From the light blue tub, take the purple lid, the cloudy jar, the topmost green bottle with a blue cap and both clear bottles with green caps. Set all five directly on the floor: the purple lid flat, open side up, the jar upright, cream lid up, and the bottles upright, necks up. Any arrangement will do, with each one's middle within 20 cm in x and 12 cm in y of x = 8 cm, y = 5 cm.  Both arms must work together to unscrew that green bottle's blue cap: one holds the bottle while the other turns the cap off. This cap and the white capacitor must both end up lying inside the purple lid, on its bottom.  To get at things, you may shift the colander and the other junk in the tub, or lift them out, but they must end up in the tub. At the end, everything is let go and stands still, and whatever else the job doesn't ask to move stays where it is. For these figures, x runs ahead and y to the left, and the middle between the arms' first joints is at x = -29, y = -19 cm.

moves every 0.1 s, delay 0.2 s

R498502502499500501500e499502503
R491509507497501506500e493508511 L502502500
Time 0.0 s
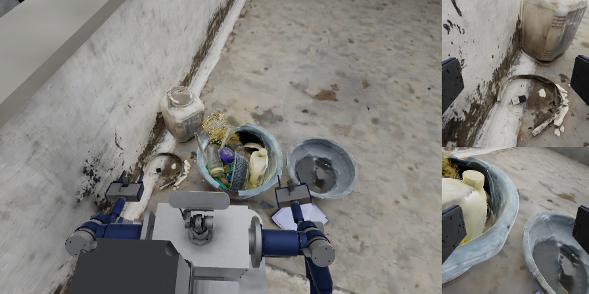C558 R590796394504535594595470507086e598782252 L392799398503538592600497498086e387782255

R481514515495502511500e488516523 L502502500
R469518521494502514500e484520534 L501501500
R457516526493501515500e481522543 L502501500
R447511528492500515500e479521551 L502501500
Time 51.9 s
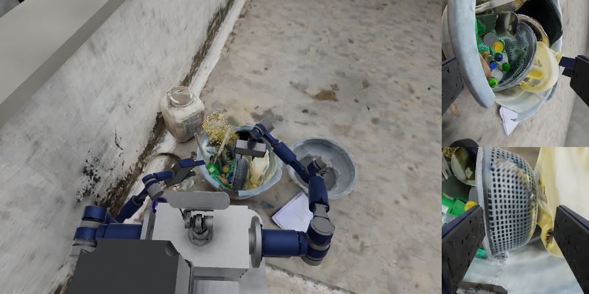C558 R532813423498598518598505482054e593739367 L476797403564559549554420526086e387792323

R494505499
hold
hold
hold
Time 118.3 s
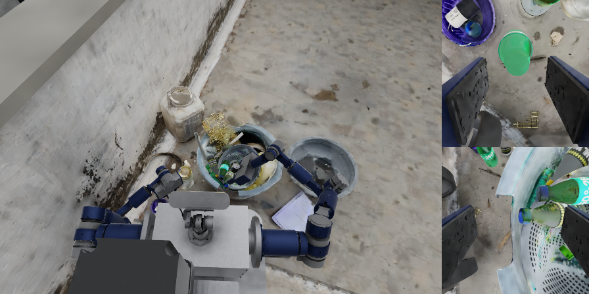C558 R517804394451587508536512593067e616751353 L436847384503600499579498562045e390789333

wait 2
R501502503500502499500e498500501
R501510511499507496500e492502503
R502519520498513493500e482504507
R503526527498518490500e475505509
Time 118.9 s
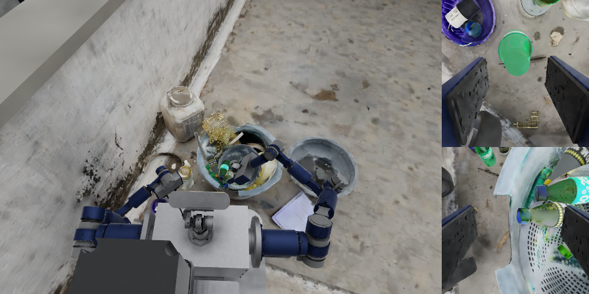C558 R518807398455589510543511590067e612752355 L436847384503600499579498562045e390789333

R504529532499522488500e469505510
R505529534501525487500e464504510
R507526533503526487500e463503509
R509522530504525487500e463502507
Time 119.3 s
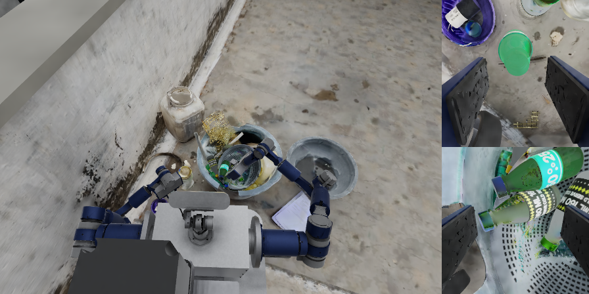C558 R521818410474595520569504572067e602753358 L436847384503600499579498562045e390789333

R509516526505522488500e465501506
R507510521506519491500e470500504
R505505516505514493500e477499502
R503502509503508496500e485499501
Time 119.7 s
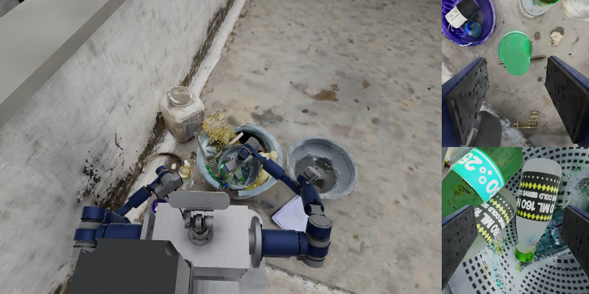C558 R525825421499595530589487544067e589754361 L436847384503600499579498562045e390789333

R500500503502503498500e494500500
hold
hold
hold
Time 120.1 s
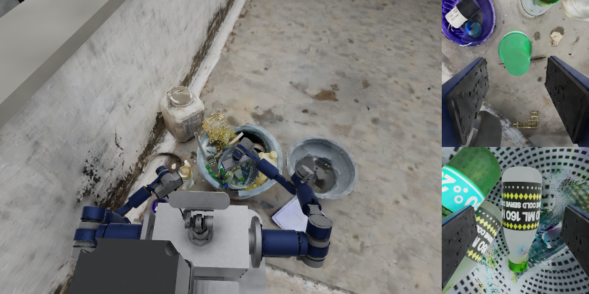C558 R526826423505594533591482537067e583754362 L436847384503600499579498562045e390789333

hold
R501507504499501500500
R501513508
R501515509499502499492
R501515509499502499492
R500515508499502499492
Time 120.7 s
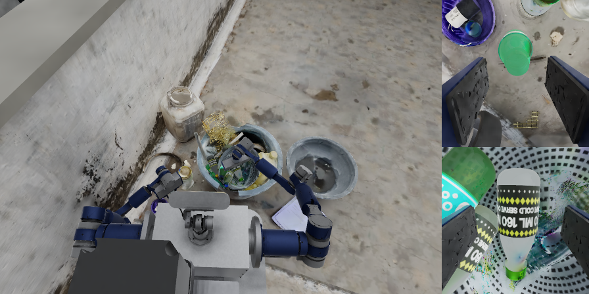C558 R527831426507595532592481535061e580754362 L436847384503600499579498562045e390789333

R500514508499502499495
R499508505
R500507503
R501508503
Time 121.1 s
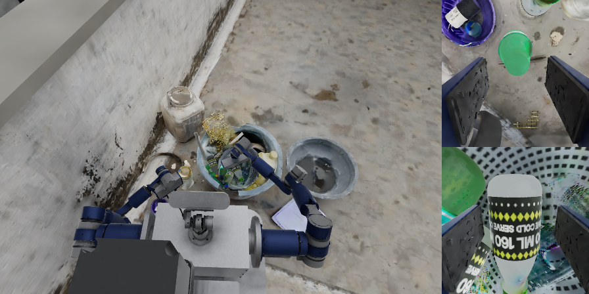C558 R527835429509595530592480533056e577754362 L436847384503600499579498562045e390789333

R501508503
R500504502
R500504501
R500505501
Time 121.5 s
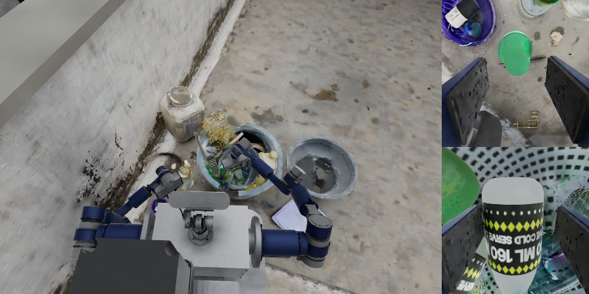C558 R527838430509595530592480534056e576754362 L436847384503600499579498562045e390789333

R500505501
R500505501
R500505501
R500504501
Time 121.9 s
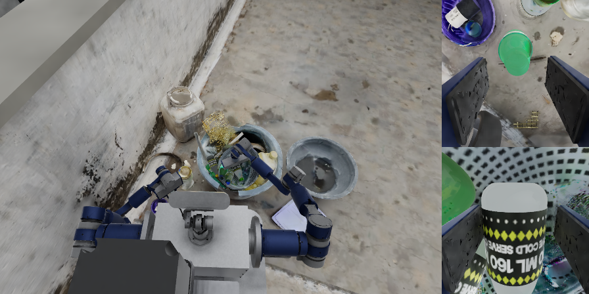C558 R528840432509595531592480533055e575754362 L436847384503600499579498562045e390789333

R500502500499500500492
R500501499499500500492
R500500500500500500484
R500500500500500500484
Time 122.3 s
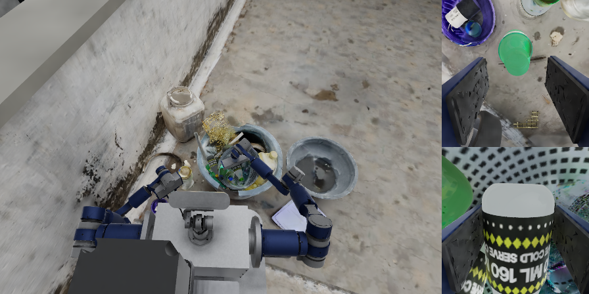C558 R528841432509595530592481533047e574754361 L436847384503600499579498562045e390789333

R500500500500500500484
R500500500500500500492
R500500500500500500492
R500500500500500500492
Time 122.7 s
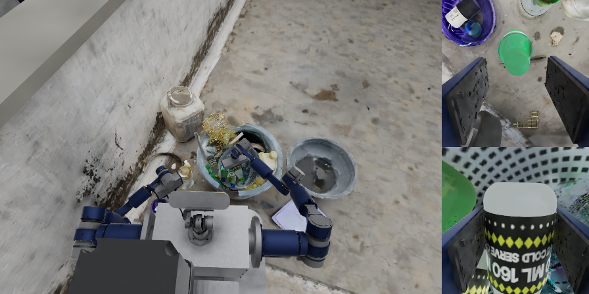C558 R528841432509595530592481533045e574754361 L436847384503600499579498562045e390789333

hold
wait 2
R502487499
R504475498
R504470493
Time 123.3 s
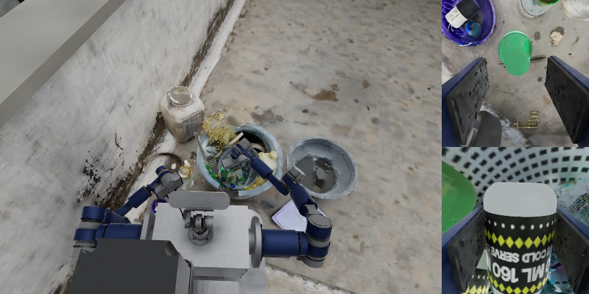C558 R528838430509595530592481534045e576754362 L436847384503600499579498562045e390789333

R503468489
R502481493
R501495499
hold
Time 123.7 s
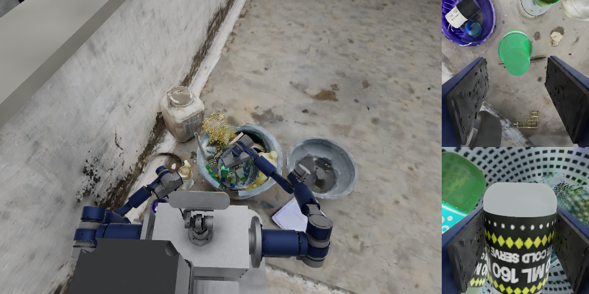C558 R528827428508595530592481534045e580752363 L436847384503600499579498562045e390789333

hold
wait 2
L502499501499500499500e500499502
L507496502499500497500e499498505
L514491504499501493500e497496508
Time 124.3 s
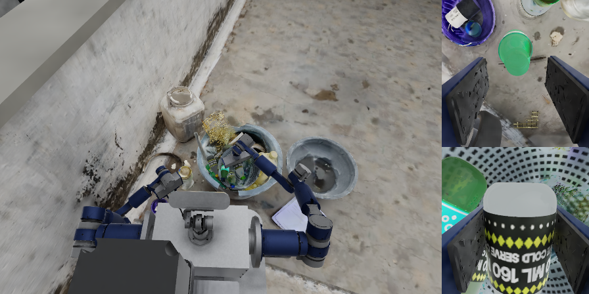C558 R528827428508595530592481534045e580752363 L436847383503600498579498562045e389788333

L520486506498501490500e496494511
L525479508497501487500e496492515
L530472510497502485500e494490518
L533465510497502483500e493488519
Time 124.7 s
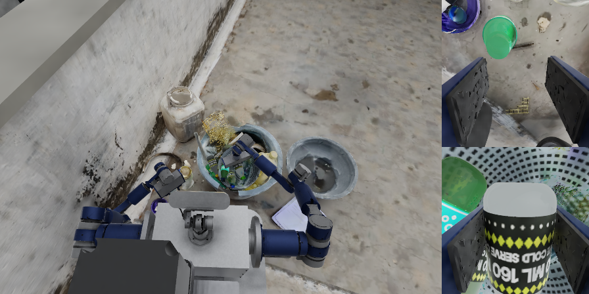C558 R528827428508595530592481534045e580752363 L444842385517598494578490561045e388786338

L535458509497502481500e492487519
L536452508497503480500e492485520
L535446507498503480500e492484520
L533441505498503480500e492484519
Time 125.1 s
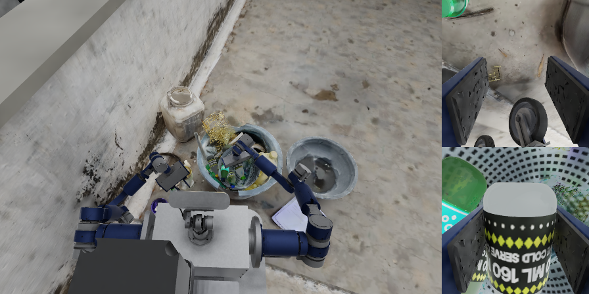C558 R528827428508595530592481534045e580752363 L459825388542590488576472559045e386781345

L529439502498504481500e493483519
L526439500498504482500e494483517
L522442499498503484500e494484515
L517448498498503486500e495486513
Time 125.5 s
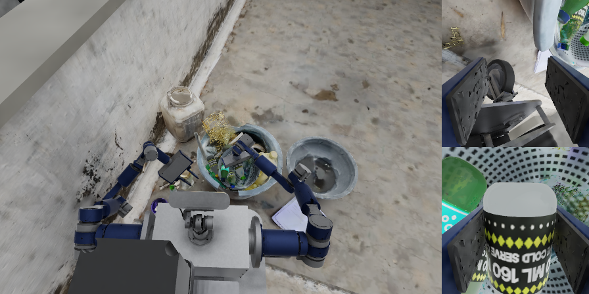C558 R528827428508595530592481534045e580752363 L473796388567572481567453557045e383774353

L512456497499503488500e496488510
L508466497499502491500e497491507
L505480498499502495500e499494505
L502493500e500497503
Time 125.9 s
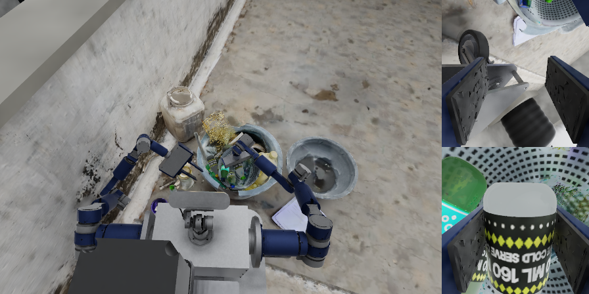C558 R528827428508595530592481534045e580752363 L478781387576561476561445556045e381770357

hold
hold
hold
hold
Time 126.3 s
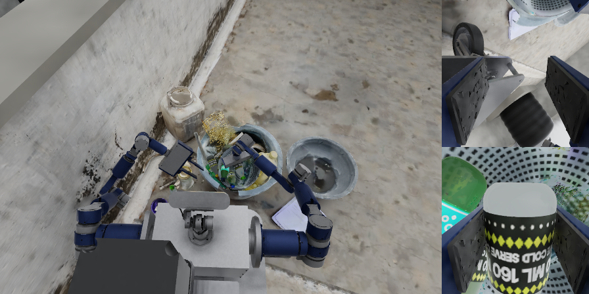C558 R528828427508595530592481534045e580751364 L478779387577559475561444556045e381769358

R499499499500501501490e501498501
R496495497499505503490e501493503
R492490494497509505490e501487507
R489485491496512507490e502480509
R489481489495516509490e505475511
R490478487494518509490e505472511
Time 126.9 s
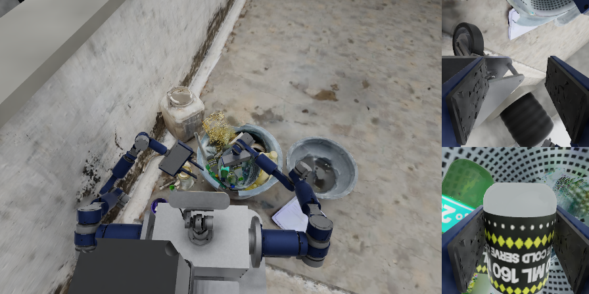C558 R525824425505597526597489522045e581747365 L478779387577559475561444556045e381769358

R492477487493519508490e504471510
R494477486492520507490e503471509
R496477487493519506490e503472507
R497479490494516504490e503475505
